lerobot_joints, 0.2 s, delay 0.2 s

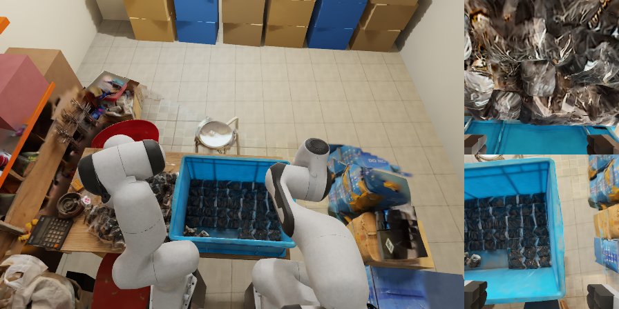R joints -1 -39 -1 -160 1 120 46, 323 -217 479, 0 2 -100, -5 -100 -2, 78. L joints 19 27 13 -149 -77 148 51, 290 386 159, 18 -39 -90, 97 22 10, 78. Camera -123 -11 1382, 53 3 -85, 11 -99 3
{"right_j1.pos": -0.7, "right_j2.pos": -39.3, "right_j3.pos": -1.0, "right_j4.pos": -159.6, "right_j5.pos": 0.7, "right_j6.pos": 120.0, "right_j7.pos": 45.9, "right_grip.pos": 100, "left_j1.pos": 19.2, "left_j2.pos": 27.1, "left_j3.pos": 13.2, "left_j4.pos": -148.7, "left_j5.pos": -77.3, "left_j6.pos": 147.9, "left_j7.pos": 50.7, "left_grip.pos": 99}

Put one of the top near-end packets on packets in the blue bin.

{"right_j1.pos": -0.7, "right_j2.pos": -39.3, "right_j3.pos": -1.0, "right_j4.pos": -159.6, "right_j5.pos": 0.7, "right_j6.pos": 120.0, "right_j7.pos": 45.9, "right_grip.pos": 100, "left_j1.pos": 22.7, "left_j2.pos": 40.1, "left_j3.pos": 9.1, "left_j4.pos": -139.9, "left_j5.pos": -89.4, "left_j6.pos": 147.9, "left_j7.pos": 60.7, "left_grip.pos": 100}
